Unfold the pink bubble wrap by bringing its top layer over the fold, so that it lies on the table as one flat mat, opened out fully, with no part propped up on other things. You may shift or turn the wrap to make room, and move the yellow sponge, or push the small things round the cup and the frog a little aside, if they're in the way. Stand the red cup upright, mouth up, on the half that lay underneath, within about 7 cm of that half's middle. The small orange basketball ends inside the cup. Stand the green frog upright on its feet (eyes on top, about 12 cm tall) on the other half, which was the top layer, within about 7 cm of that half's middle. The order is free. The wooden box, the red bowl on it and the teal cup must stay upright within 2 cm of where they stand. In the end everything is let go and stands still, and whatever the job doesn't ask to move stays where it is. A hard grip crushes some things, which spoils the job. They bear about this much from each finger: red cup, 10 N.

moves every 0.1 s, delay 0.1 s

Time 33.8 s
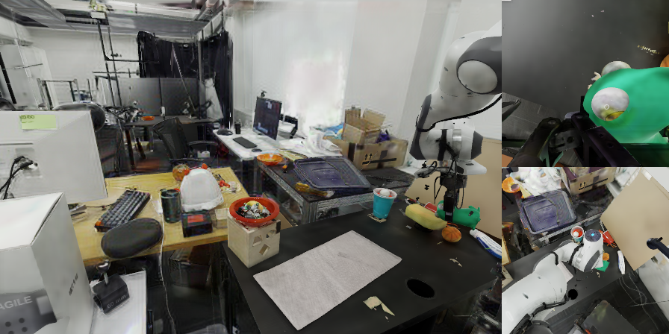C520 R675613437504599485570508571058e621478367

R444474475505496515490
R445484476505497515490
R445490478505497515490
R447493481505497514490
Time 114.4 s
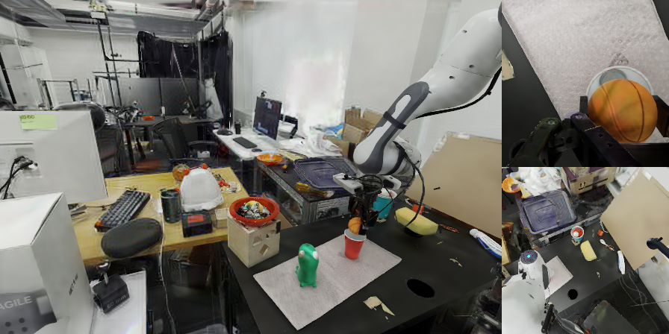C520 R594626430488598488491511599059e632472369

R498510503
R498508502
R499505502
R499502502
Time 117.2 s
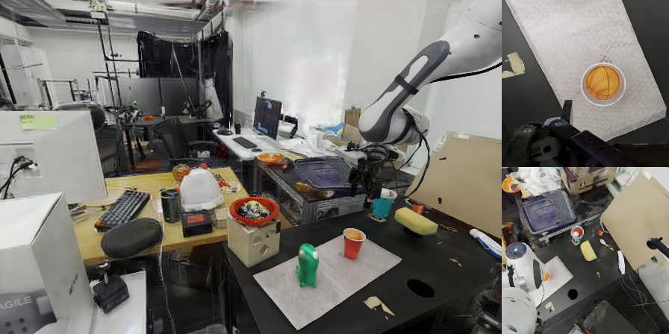C520 R593602432487599491490508599086e634456359

R504495494
R502494496
R502494498
R501496499
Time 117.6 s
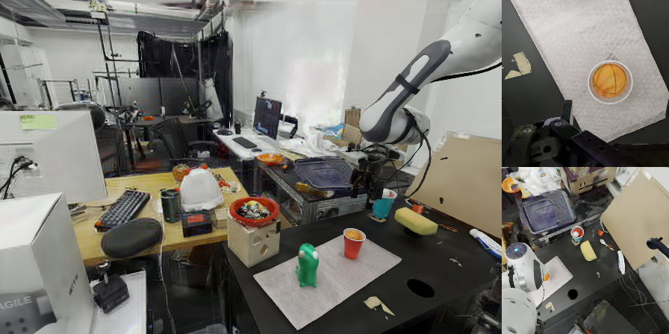C520 R593601430487599489492509599086e634456358

hold
hold
R502502500
R501502501
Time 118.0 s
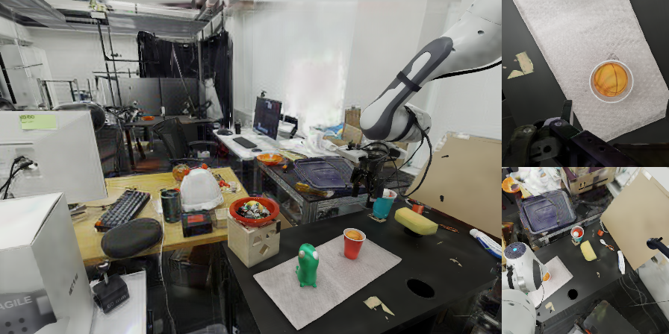C520 R594600430488599489491510599086e634455358

R501502501
R500502502
R499501502
R499501502
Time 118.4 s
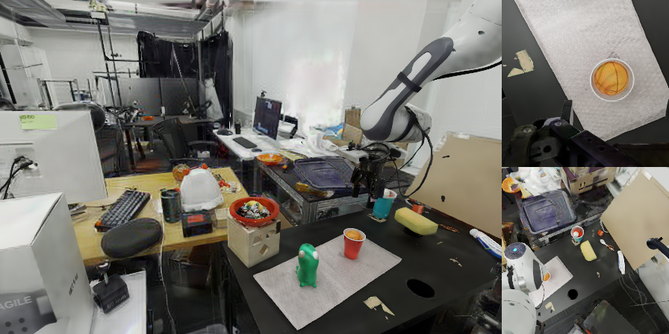C520 R594600430488599489491510599086e634455358

R499501502
R499501502
R499501502
R499501502
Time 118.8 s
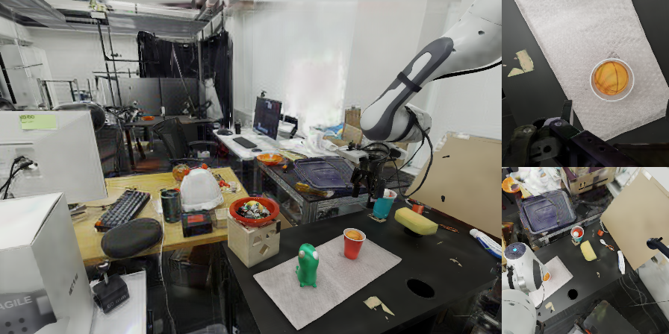C520 R594600430488599489491510599086e634455358

R499501502
R499501502
R499501502
R499501502
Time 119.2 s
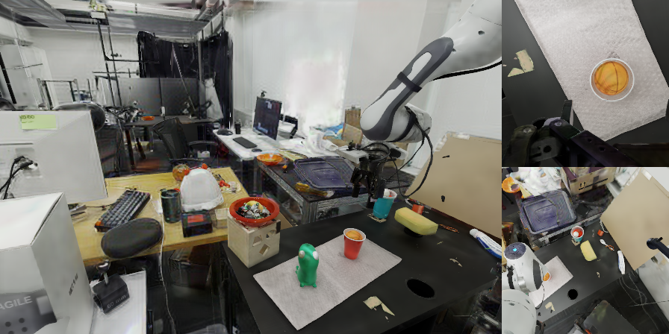C520 R594600430488599489491510599086e634455358

R499501502
R499501502
R499502501
R499502501
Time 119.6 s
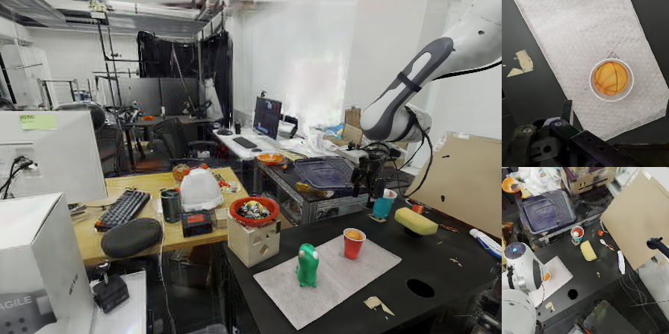C520 R594600430488599489491510599086e634455358

done
